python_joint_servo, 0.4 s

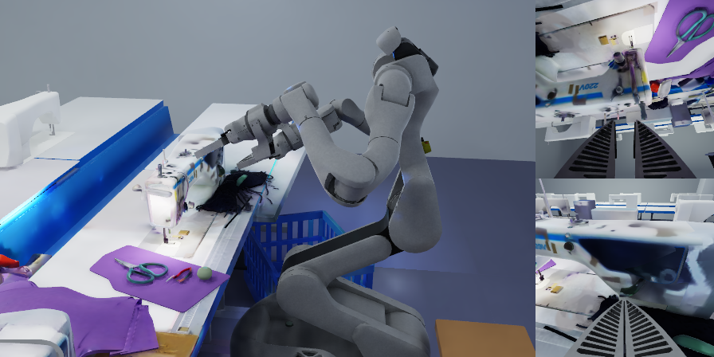R joints -98 -32 2 -157 53 -55 -35, 472 -151 144, 86 18 -47, 20 -98 -1, 0. L joints 58 61 0 -151 60 -51 -74, 523 171 287, 85 -15 -51, 22 97 9, 26. Camera 110 1778 810, 13 -93 -34, -99 -14 0
right.servo_j([-1.717, -0.565, 0.028, -2.741, 0.920, -0.963, -0.616])
right.gripper.move(0.000)
left.servo_j([1.008, 1.061, -0.006, -2.635, 1.048, -0.882, -1.293])
left.gripper.move(0.026)

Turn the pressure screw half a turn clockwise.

left.servo_j([0.494, 1.204, 0.361, -2.434, 0.727, -0.844, -1.367])
left.gripper.move(0.028)
